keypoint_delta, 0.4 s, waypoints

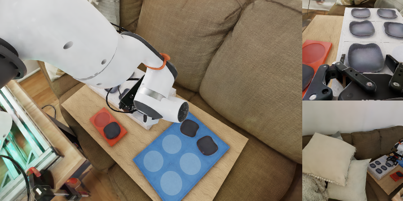R -179 624 394, -69 50 53, 61 0 79, 87. Camera 880, -9 86 50, 99 11 0

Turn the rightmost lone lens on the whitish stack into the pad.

R502498500518499524481499476
